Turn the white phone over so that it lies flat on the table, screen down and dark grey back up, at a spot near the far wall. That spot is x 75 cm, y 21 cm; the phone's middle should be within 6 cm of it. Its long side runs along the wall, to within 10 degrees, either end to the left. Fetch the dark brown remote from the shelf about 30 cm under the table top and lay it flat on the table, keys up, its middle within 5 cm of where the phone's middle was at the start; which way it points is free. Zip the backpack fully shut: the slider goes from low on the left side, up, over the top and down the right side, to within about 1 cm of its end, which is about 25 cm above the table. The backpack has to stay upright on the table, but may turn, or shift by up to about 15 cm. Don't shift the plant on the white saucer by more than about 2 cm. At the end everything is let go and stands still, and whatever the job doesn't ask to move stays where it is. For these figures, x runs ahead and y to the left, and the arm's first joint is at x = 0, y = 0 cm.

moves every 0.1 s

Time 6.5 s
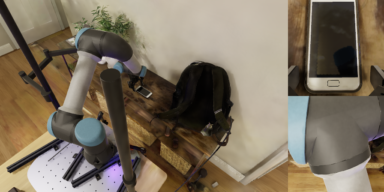C549 R492760494535588469434500425085

R501503500
R501503500
R501503500
R501502500
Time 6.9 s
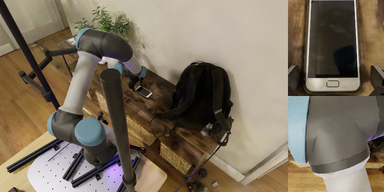C549 R492761494535588469434500425085

R501501500500500500460
R501500500500500500460
R501500500500500500460
R500499499500500500460
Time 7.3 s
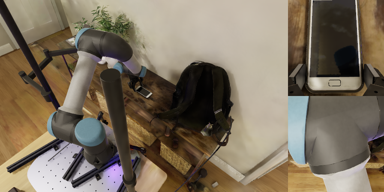C549 R492760494535588469434500425069

R499498499500500500460
R499498499500500500460
R499497499
R501498501
